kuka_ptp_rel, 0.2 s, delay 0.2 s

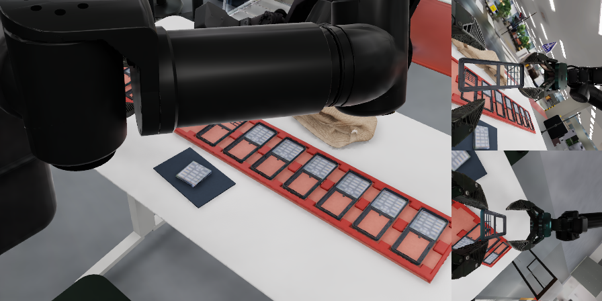R joints -90 -34 115 -86 -31 -29 35, 397 80 188, -21 79 -57, 67 54 50, 54. L joints 20 53 -18 -101 3 -37 -6, 375 148 146, 66 -75 -5, -67 -55 -50, 82. Camera -182 -559 763, 55 49 -67, 67 -75 0

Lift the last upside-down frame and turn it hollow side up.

R: GRIP(39.6)
L: PTP_REL {A1 -0.42, A2 0.02, A3 -0.16, A4 0.69, A5 0.30, A6 -0.42, A7 -0.77}
L: GRIP(67.0)
